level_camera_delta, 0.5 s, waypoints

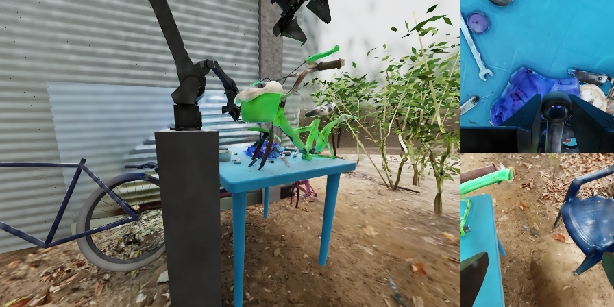R 229 -252 476, 74 66 13, 17 0 -99, 86. L 43 -28 1142, 23 97 -1, 71 -16 69, 17. Camera 205, 0 19 98, 100 0 0

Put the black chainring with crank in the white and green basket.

R503499485501505499501 L498477484504512499483
